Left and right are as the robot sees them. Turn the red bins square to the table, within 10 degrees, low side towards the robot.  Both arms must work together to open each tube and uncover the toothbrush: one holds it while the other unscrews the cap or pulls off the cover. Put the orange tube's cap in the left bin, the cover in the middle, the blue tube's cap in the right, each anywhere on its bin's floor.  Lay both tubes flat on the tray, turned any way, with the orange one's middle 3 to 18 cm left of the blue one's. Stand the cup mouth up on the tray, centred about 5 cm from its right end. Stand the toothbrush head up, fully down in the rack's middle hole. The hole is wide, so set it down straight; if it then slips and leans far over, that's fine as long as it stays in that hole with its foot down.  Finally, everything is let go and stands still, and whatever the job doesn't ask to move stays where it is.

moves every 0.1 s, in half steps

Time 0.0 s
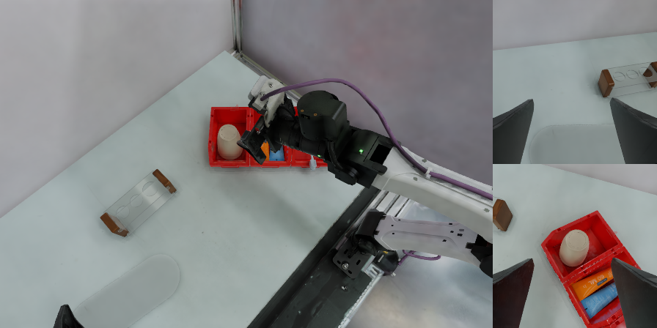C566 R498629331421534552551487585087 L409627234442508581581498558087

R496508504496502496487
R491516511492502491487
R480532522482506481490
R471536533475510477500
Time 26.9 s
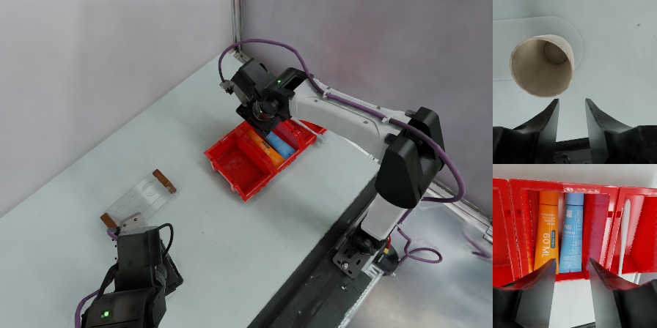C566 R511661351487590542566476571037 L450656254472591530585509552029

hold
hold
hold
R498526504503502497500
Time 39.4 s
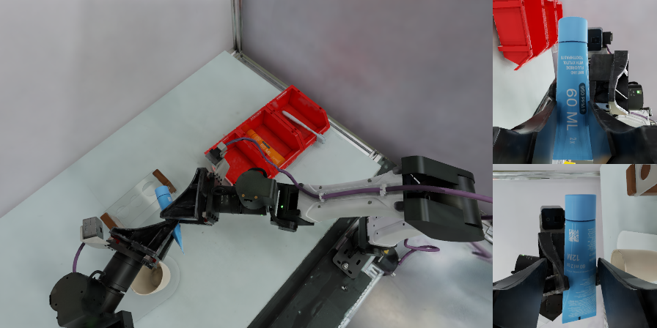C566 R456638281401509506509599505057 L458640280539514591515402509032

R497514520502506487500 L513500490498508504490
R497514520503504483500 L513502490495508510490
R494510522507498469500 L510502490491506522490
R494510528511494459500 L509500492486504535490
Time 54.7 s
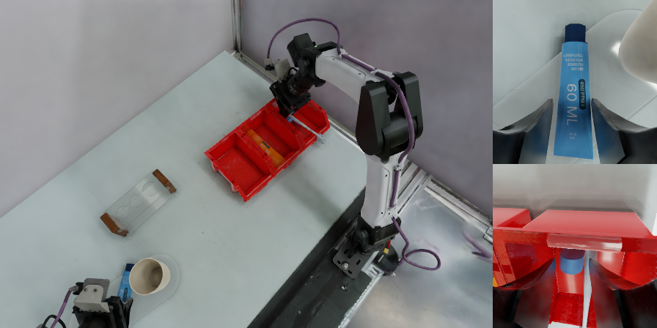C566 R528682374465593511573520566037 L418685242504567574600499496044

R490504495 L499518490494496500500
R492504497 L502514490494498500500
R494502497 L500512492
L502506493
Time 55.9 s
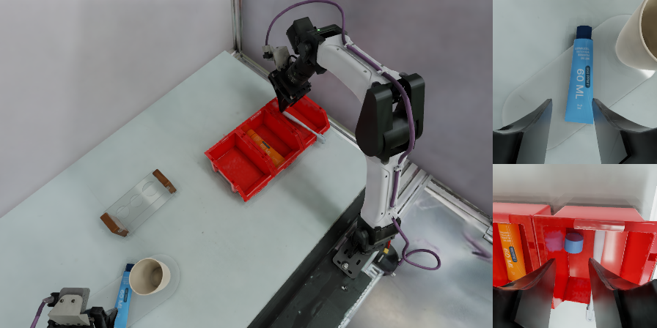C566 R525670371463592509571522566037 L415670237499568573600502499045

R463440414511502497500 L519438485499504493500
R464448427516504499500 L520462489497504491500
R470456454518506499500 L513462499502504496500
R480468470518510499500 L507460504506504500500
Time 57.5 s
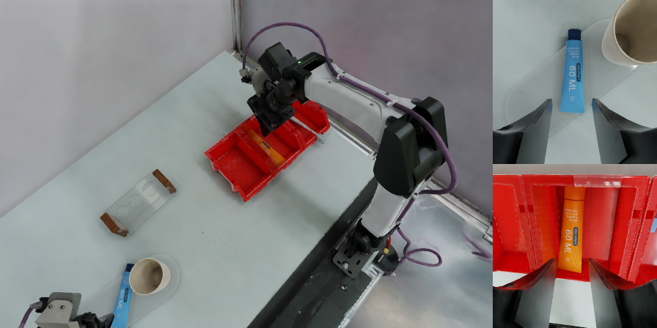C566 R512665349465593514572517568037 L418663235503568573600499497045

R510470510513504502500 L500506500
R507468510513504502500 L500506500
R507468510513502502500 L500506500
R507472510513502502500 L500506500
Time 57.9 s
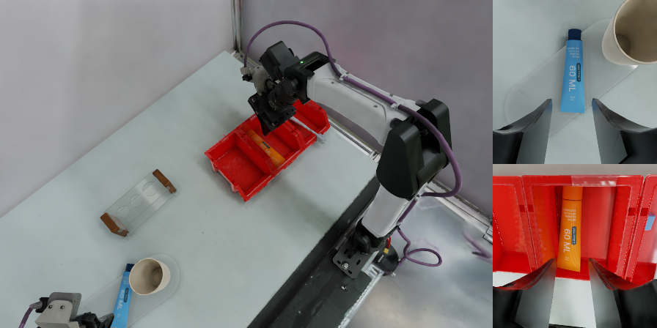C566 R512663350464592517572515568037 L418663235503568573600499497045

R504482507508502500500 L500506500
R503496506 L500504500
R501506501 L500504500
R500508500
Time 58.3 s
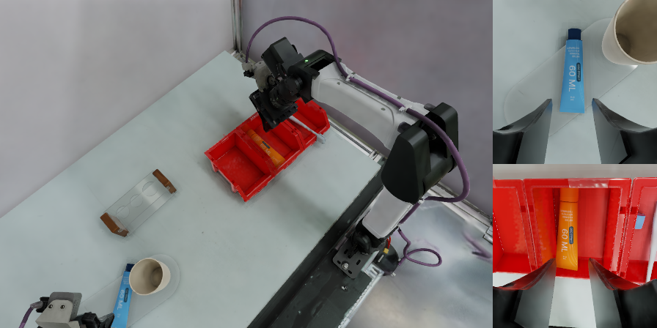C566 R513660351464591521573513567037 L418663235503569573600499497045

R500508500
R499508499
R499508499
R499508499
R499508499
R499508499
R500506500
R493526504493504507500
R486548505487506515500
R477572508482510522500
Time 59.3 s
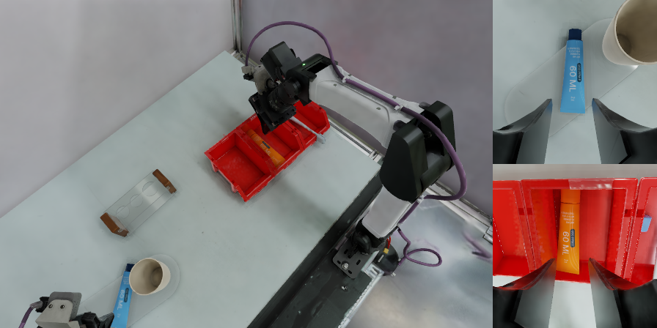C566 R512665350463591518573516566037 L417663235503569573600499497045

R469582510481512526500
R466572519485512528500
R461556520492510524500
R463542519498506521500
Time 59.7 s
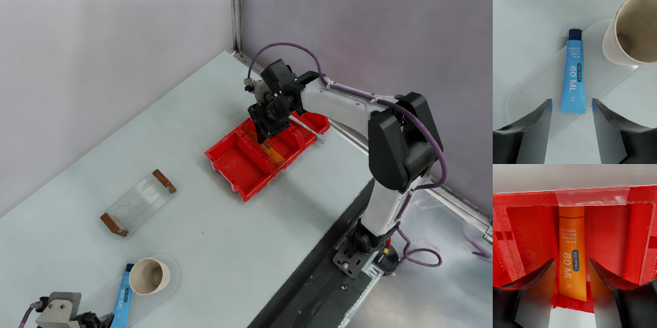C566 R509679350457590512575527560037 L417663235503569573600499497045

R467530517501504516500
R471526513503502511500
R476522509501500510500
R480516505501500507500
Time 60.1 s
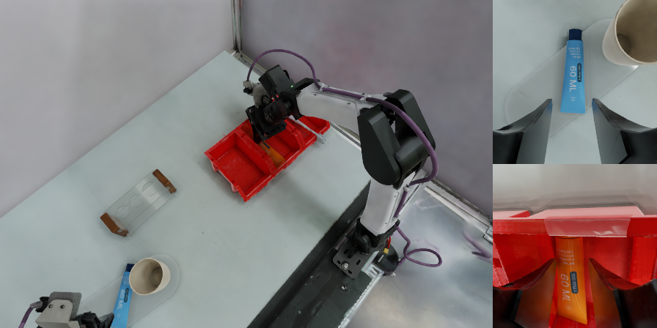C566 R506684352455588514575530559037 L417663235503569573600499497045

R482512501500498506500
R483512500
R484514501
R486516500
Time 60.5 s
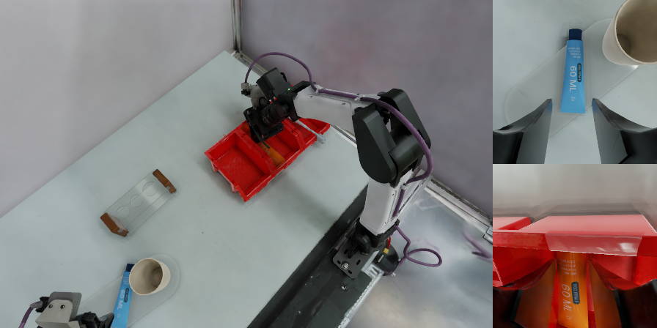C566 R505686352454587514575530559037 L417663235503569573600499497045

R486516500
R490510498
R493504498
R494504497
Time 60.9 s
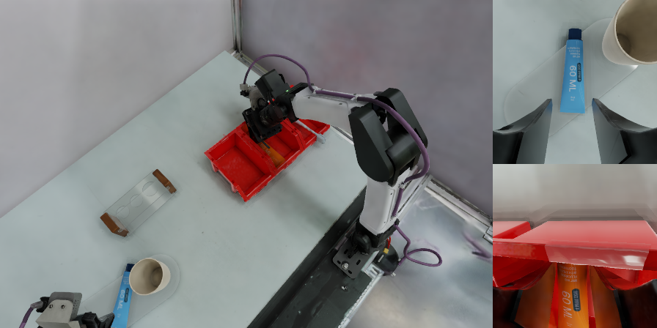C566 R504687353453587515575530559037 L418663235503569573600499497045

R496504496
R496504496
R496504496
R496504496
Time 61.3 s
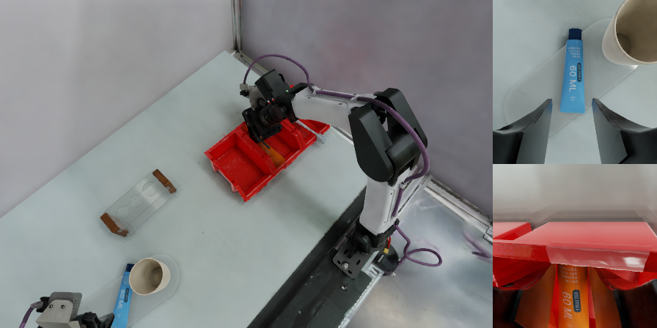C566 R503687353453587515575530559037 L418663235503569573600499497045

R499504496
R499504496
R500504497
R502504496
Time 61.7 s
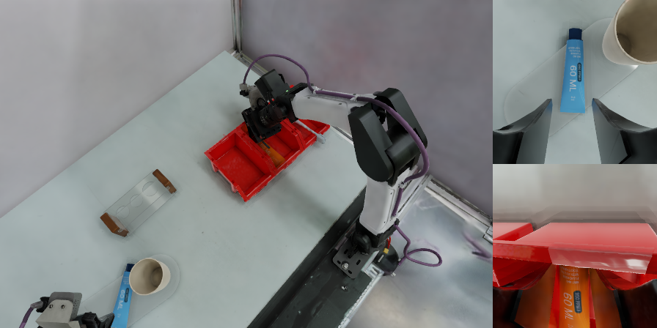C566 R503687353452587515574531560037 L417663235503569573600499497045

R502504496
R502504496
R502504496497500500463
R502504496497500500463
R503502497499500499472
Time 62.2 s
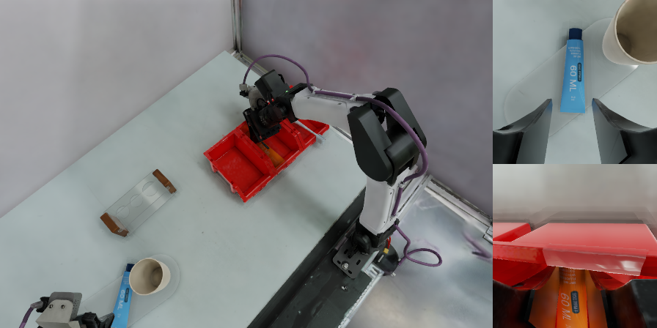C566 R503687353452587514574531560026 L417663235503569573600499497045

R503502497499500499474
R503502497499500499474
R503502497499500499474
R503494500 L500480500501498499500
R504488502 L501462501502498496500
R511458509 L515436510505496482510
R518426516 L525408520508494468510
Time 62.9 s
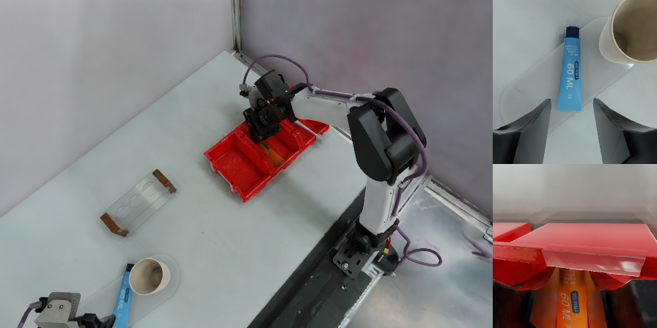C566 R503687352453587513574532559026 L418661235504569572600496498051

R523400522 L527408529511494462508
R525378529 L537430528511494456500
R529366536508500506490 L545456521510496455500
R525382529510500505490 L539466515508496462500
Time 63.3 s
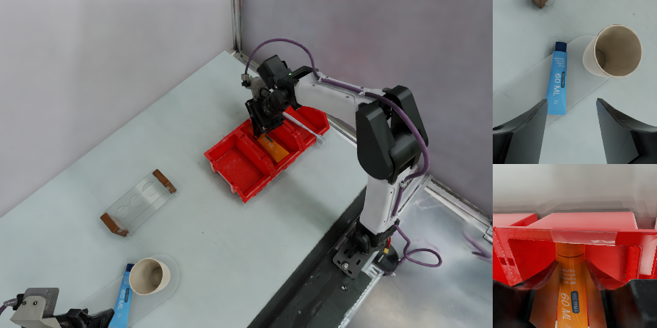C566 R506678354455589509575533557026 L421654238512566574598479503055

R507380504505502517490 L538460522511496462500
R489376480501502527490 L536452529514496462500
R481376474502504531490 L532454531515496464500
R466382464499508540490 L536456532515496461500
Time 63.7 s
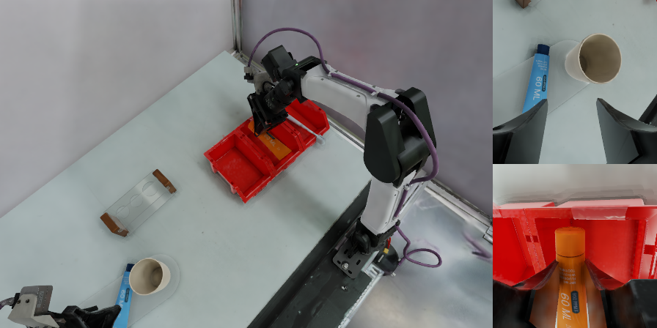C566 R506671351451587505574539555026 L424653239518563576594465506055

R453398451495510544490 L539456535517496457500
R456418451493510539490 L536456535517498462500
R445424448493508542490 L539458538517498459500
R435418449496510548490 L541460538518498458500
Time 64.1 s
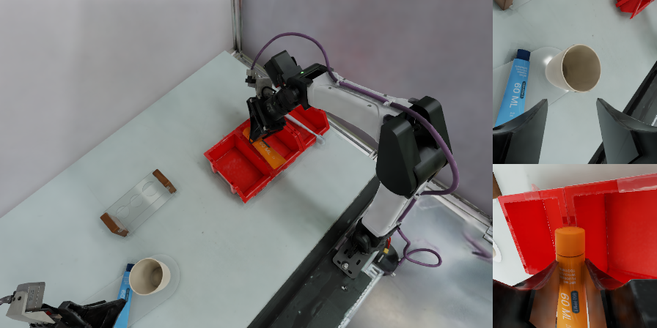C566 R501666341439579499570555546026 L428651243525555579585447510055

R440418460499510545490 L537466534517500462500
R435410457497510549490 L542472532515498458500
R429404460499512554490 L544474532515498455500
R437412466500510550490 L543476528515500458500
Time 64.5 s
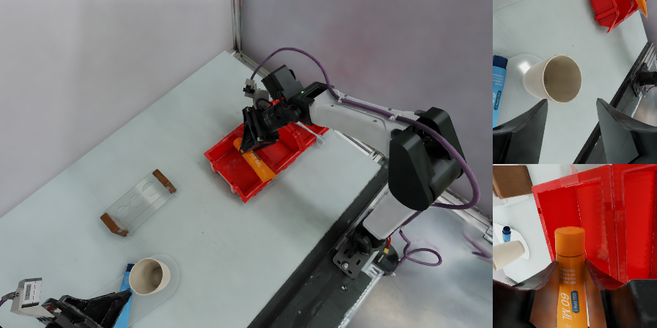C566 R494664331428570495564568536026 L432650246531547583573433511055

R436410459497510552490 L542472529517500457500
R429402460497512555490 L540466531517498457500
R437406466500512552490 L537466528515500461500
R433400461499512554490 L539464529517500459500
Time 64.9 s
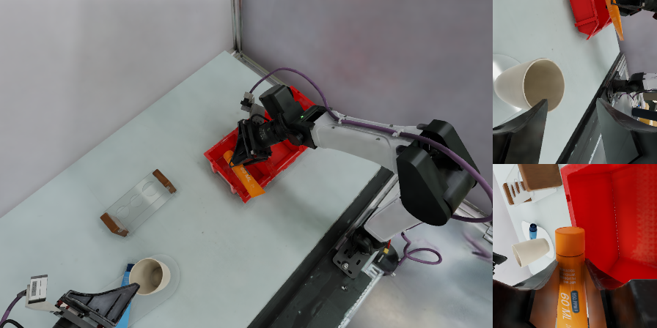C566 R487662321419558493555579526026 L437650249536538585558419511055

R429394463498512559490 L539458529520498460500
R436398470500512555490 L536462526518500464500
R435394463498512557490 L537456528518500464500
R432388463497514561490 L536446529521498464500
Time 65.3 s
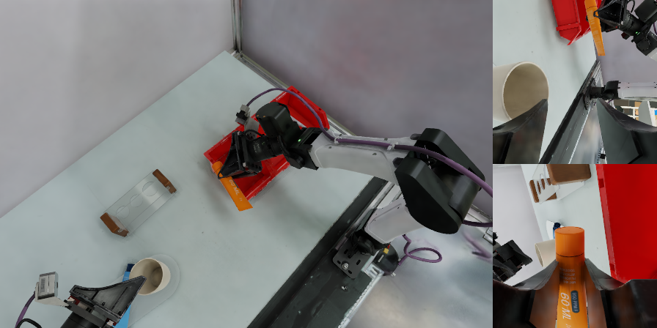C566 R480661311411546491544588516026 L441650253538528588540409511055

R439388470500514558490 L533450526521500469500
R437386469500518561490 L535452525519500465500
R434380471500522564490 L532446528521498467500
R441386479500522558490 L529454525518498469500
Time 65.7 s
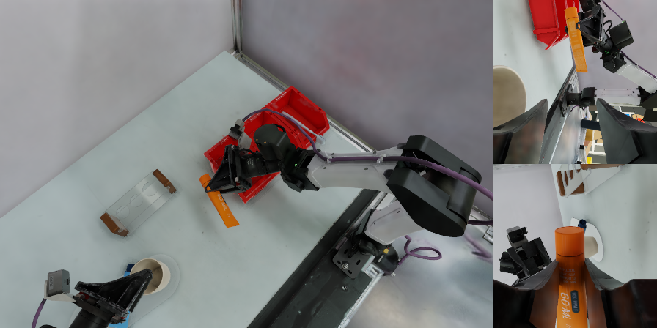C566 R473657300405531491530595507026 L446647256539516591523403507055

R439388473496520559490 L532462525517498465500
R438392478494524561490 L528460526517496465500
R445402483494524558490 L523464525516494471500
R451402480493522556490 L521462525518492472500
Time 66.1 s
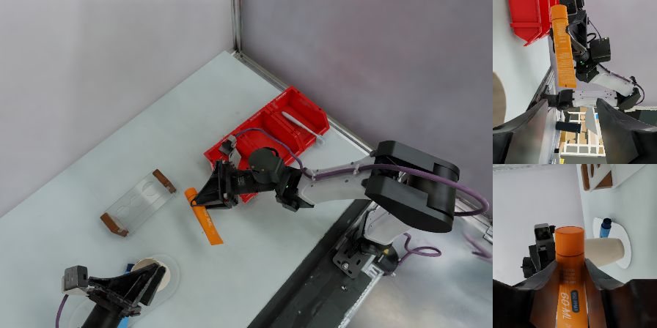C566 R465655291402517493517599499026 L451647259540506591504400505055

R458394490494522555490 L516458526516492476500
R462390498496522554490 L515462524516492479500
R470394498496520551490 L512464522513492482500
R476400504497520547490 L511470517513492485500
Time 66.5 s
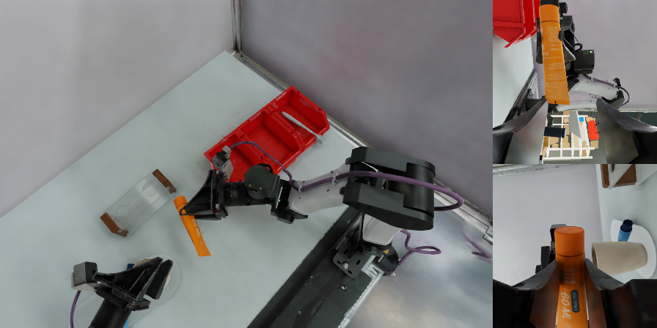C566 R460652286400506496506600493026 L453645261538499592493400502055

R483404511500518541490 L504474513510494490500
R485406514502518540490 L505478514510494493500
R487408515502516540490 L505478517509496495500
R487412512502514537490 L509480521507496496500
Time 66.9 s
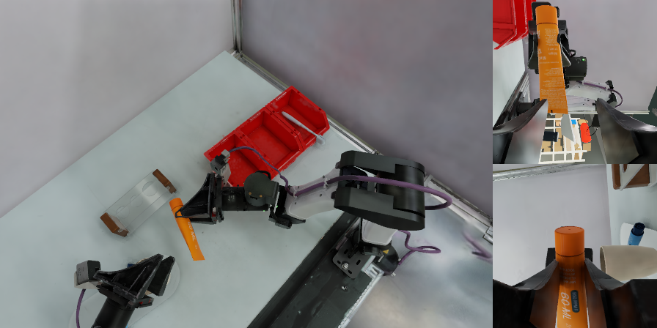C566 R458651284400501499501600492026 L454643263537495593488401500055

R487412510502514537490 L509482521507496496500
R486408508500514538490 L506482524507494496500
R488406511502514537490 L504480521509494497500
R490408515502512534490 L500480517508496500500
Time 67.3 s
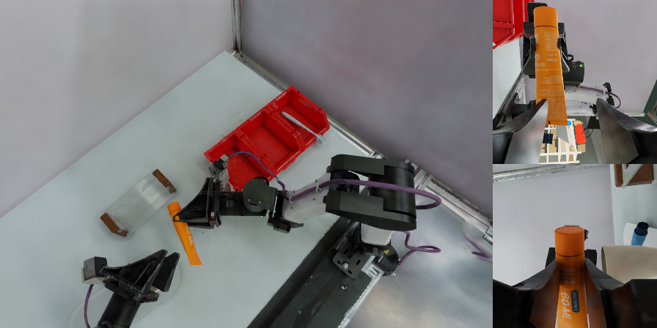C566 R457651282400499500499599490026 L456644265536495593485401500055

R492406521503512533490 L498478513508496503500
R494406522503512533490 L497478511508496503500
R492408521503512533490 L497478511508496503500
R494408520505510534490 L498478510508498503500
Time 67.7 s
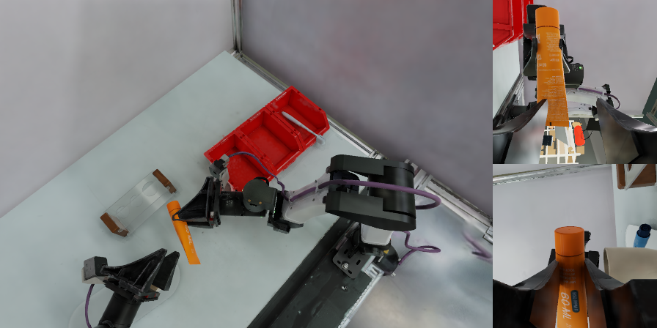C566 R457650283400497502496599489026 L456644265535494594484401500055

R494412517505510531490 L500480508508498503500
R498428513505506526490 L498482507507500504500
R501450507504504516490 L497484506506500503500
R506470503503502509490 L497490506
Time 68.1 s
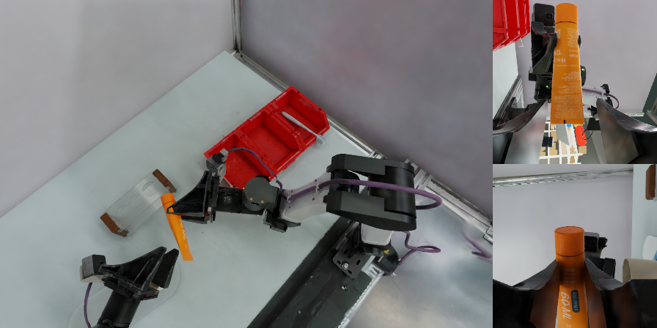C566 R455642285401486505486599491026 L456641266535492593485401497055

R504480499 L499496501
R503488500
hold
R500506500
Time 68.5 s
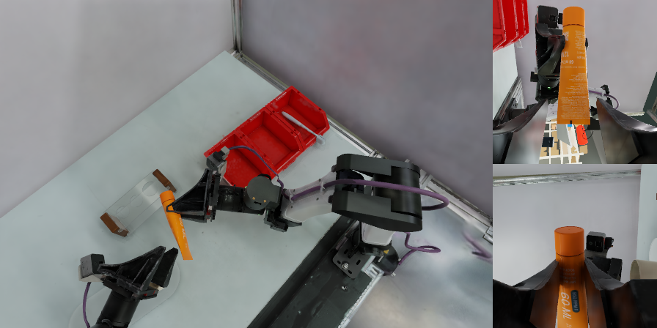C566 R456639285402483506483598492026 L456641267535491593486401496055

R499508499
R499508499
R499508499
R499508499
R499508499
R499508499
R500508500
R500508500
R499506499
R499504499
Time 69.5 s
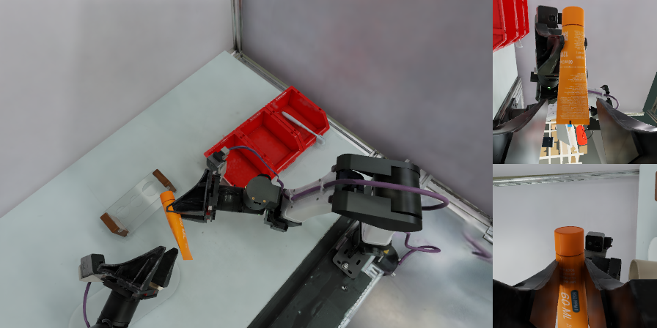C566 R456639285401484506484598492026 L456641267535491593485401496055

hold
hold
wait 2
L501500510500502500500
L505498520501504501500
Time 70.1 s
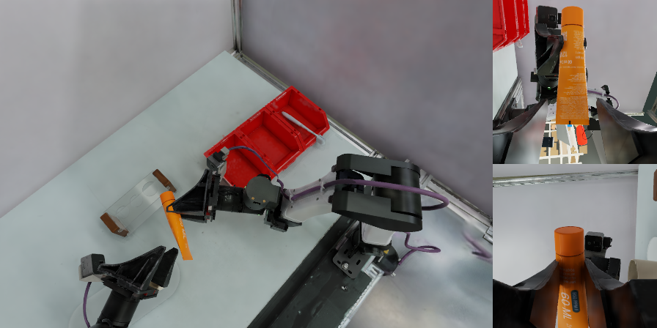C566 R456640285401485506484598492026 L456641267535492593485401497055

L509492541504508502500
L517486558507510504500
L522486561506508503500
L523488556504504502500
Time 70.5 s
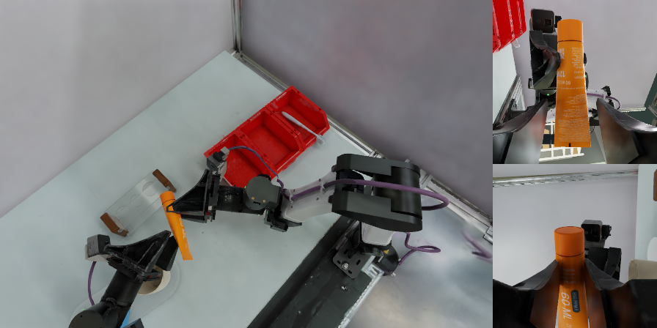C566 R456640285401485506484598492026 L458640275540489591487401494055

L516492543
L508496534
L499498523
L497500514
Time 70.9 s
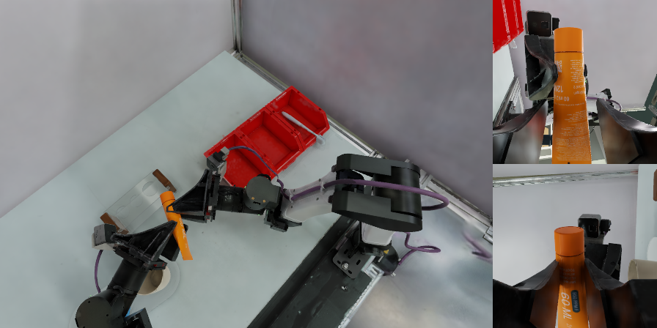C566 R456640285401485506484598492026 L460639279541489590486401494055

L495500510499496501460
L497500508499496501460
L497500508499496501460
L497498508500496500470
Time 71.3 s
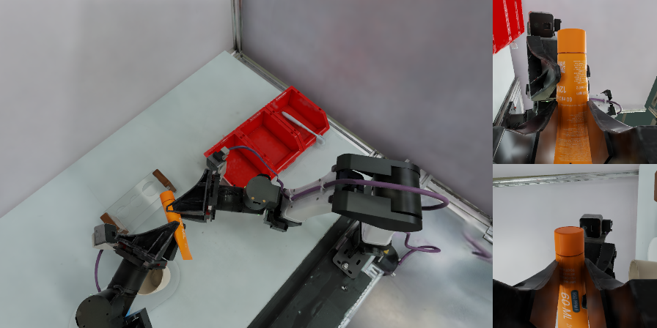C566 R456640285401485506484598492026 L460640279541489591486401495029

L497498508501498501471
L498498507501498501472
L498498507501498501472
R500502497500498500533 L498498504
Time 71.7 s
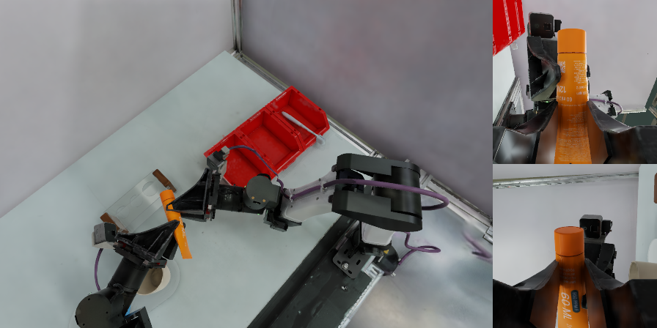C566 R456639286401484507484598492026 L460640280541490591487401495028

R502502496500498500533 L498498504
R502502496500498500531
R502502496
L500494494
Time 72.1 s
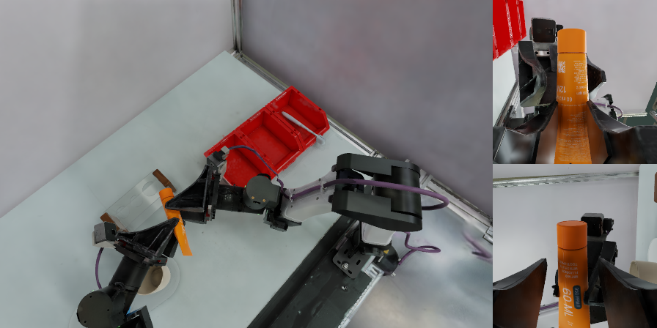C566 R456639285401484506484598492058 L460640281539490592486401495028

L502494493
L503494494
R500504500503498494500 L503494494498502507490
R499504501505496487500 L503494494498502513490
R496504507509494472500 L503494494492500527490
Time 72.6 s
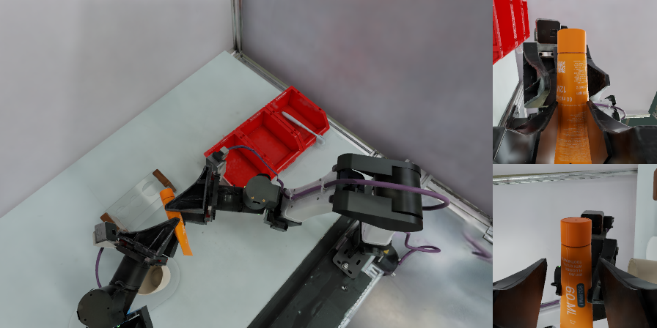C566 R456640284401486504486599493058 L460642281539493592489401497028

R493502513514494459500 L502486493489500538490
R491502520516492449500 L503478492487500548490
R494516525517492442500 L503484492483502552490
R495540527516492433500 L503506492476500550490
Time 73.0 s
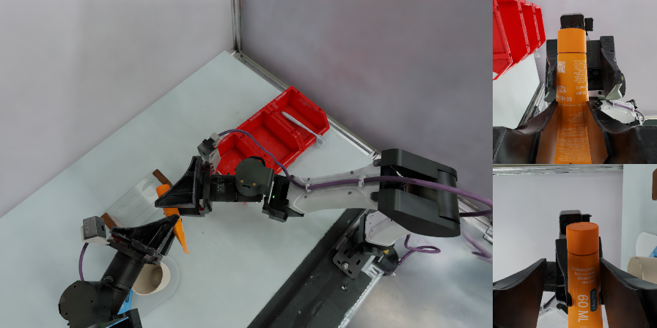C566 R453633286400500499500600502058 L459636282539504592511401499028

R499558523515494425500 L505524490470500550490
R505564520515492423500 L506530489467500550490
R511560520516492424500 L507526485469500551490
R516552523516492427500 L509522483470500553490
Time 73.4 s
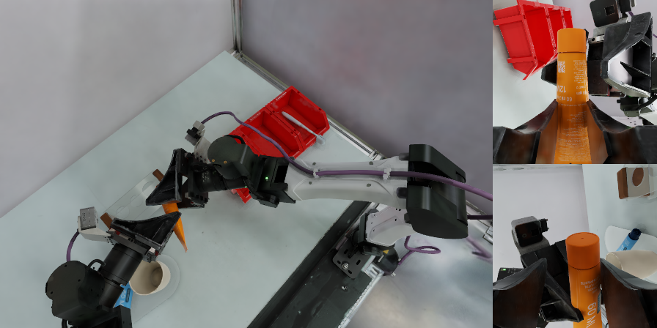C566 R451634287404528496527595512058 L459637283535522591535407509028

R518548525516494427500 L506522480470498553490
R516554526516494427500 L503530477469496551490
R516560529516494427500 L502538476465496550490
R522560529516496427500 L504540472463496549490
